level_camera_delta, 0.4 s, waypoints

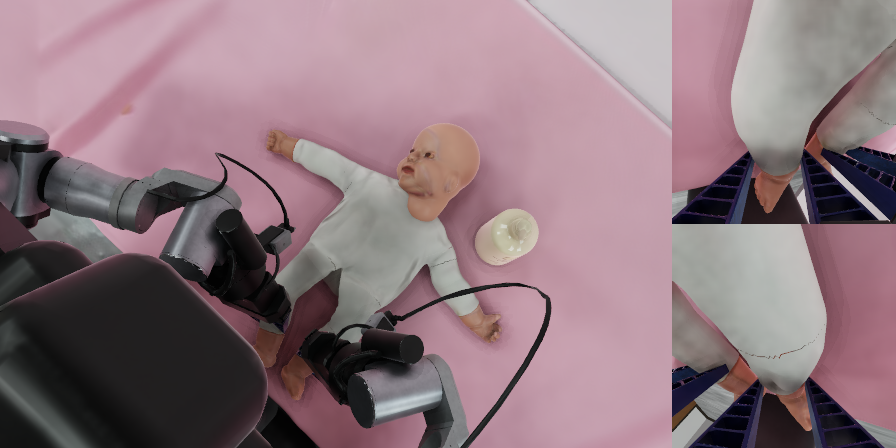R -43 1105 -18, -41 90 16, 57 38 -72, 41. L -103 1103 44, 27 90 -36, 85 -39 -35, 45. Camera 1136, 0 98 18, 100 0 0

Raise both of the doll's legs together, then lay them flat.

R496502500501500501459 L499504497500500500455
